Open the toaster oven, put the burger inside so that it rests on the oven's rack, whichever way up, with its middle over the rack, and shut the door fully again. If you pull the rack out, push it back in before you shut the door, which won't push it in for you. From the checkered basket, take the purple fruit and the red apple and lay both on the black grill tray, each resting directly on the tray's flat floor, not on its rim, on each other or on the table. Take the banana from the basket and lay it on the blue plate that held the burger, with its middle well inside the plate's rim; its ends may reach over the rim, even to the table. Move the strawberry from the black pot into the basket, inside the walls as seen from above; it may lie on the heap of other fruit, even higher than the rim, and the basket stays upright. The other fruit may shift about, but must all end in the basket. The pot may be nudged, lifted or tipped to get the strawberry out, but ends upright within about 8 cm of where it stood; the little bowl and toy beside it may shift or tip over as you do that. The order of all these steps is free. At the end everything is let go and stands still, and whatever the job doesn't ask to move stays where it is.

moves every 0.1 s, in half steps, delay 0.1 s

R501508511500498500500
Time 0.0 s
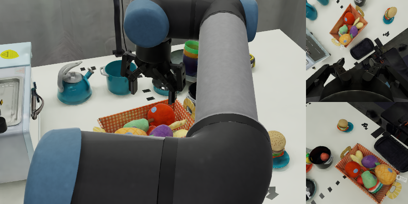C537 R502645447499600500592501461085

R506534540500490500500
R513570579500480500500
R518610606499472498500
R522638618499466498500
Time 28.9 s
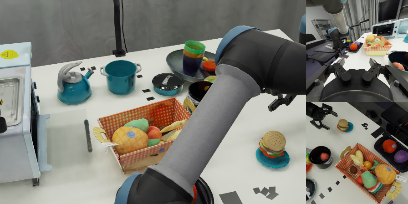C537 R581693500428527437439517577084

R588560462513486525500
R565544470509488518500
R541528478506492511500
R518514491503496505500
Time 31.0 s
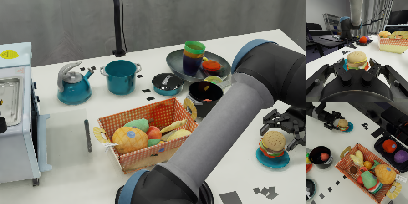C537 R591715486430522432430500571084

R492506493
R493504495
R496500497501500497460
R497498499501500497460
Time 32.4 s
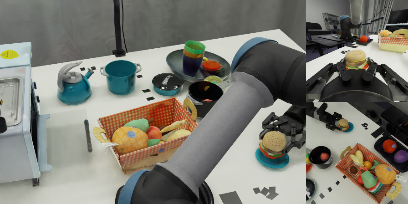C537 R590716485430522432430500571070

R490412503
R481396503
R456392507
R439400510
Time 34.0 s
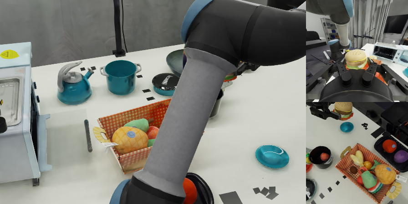C537 R546651493430522432430500571069

R450442508
R479474502
hold
hold
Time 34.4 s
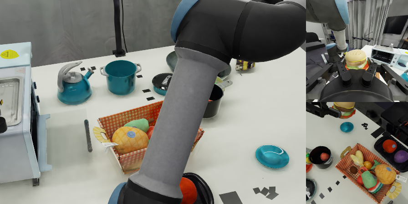C537 R538642494430522432430500571069

hold
R485508506499502498490
R443532521501506497490
R382566538501510497490
R320596549503514496490
R270616545501518497490
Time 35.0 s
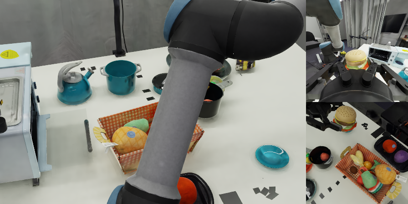C537 R521652500427524436434500575069

R236626532501522497490
R219626509498522501490
R217618483497522504490
R233604459497520506490
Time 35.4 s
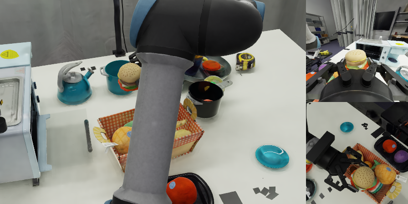C537 R478672503420524445443501582069

R263586438498518508490
R304566430496516509490
R354546435496512509490
R411526457496508505490
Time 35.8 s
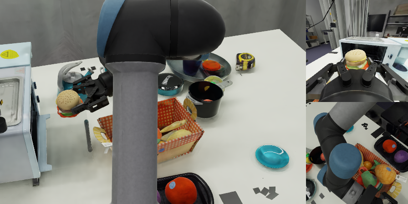C537 R434688492413518455454500589069

R462510480
R490502494
hold
hold
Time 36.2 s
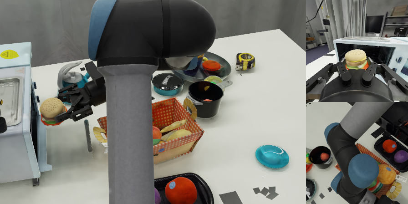C537 R428689489412517456455501589069

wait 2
R492504498
R485506497
R475504495
R469504494
R467504493
R467504493
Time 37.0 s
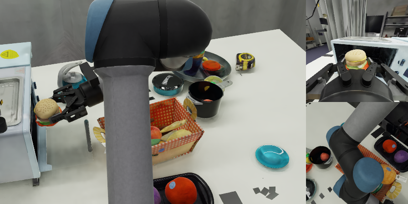C537 R423689488412518456455500589069

R468504492
R468506490
R478506493
R479504495
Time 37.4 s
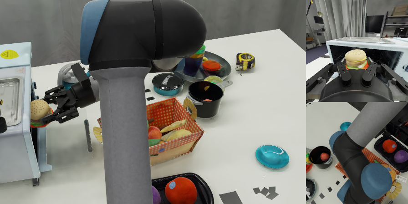C537 R418689487412518456455500589069

R477504494
R467504493
R467506493
R469510494
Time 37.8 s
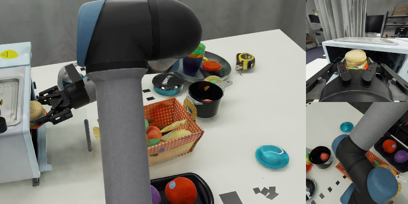C537 R414690486412518456455500589069

R473514496
R478514496
R479510495
R479508495
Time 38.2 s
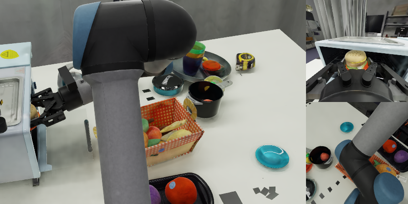C537 R409691485412518456455500589069

R482508496
R485508497
R486508496
R486508496
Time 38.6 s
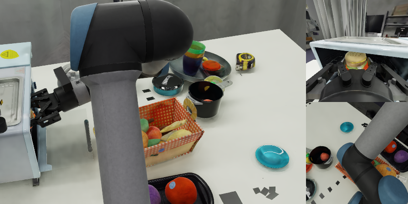C537 R407691485412518456455500589069

R486508496
R489508497
R490508498
R492508498
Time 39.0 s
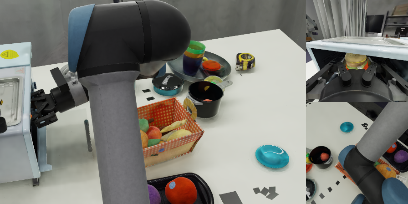C537 R404691484412518456455500589069

R492506498
R492506498
R493506499
R495506498
